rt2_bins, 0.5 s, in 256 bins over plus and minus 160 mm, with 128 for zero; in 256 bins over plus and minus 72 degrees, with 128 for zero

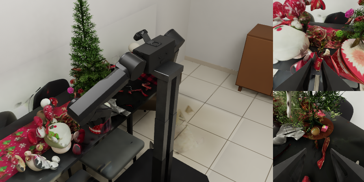R 569 -184 864, 35 79 -50, 91 -40 0, 67. L 353 363 945, 83 13 -54, 15 -99 0, 24. Base. Camera -718 1191 2069, 52 -64 -56, -78 -63 0

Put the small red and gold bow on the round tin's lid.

0 128 128 128 128 128 128 83 138 76 176 131 128 122 209 128 128 128
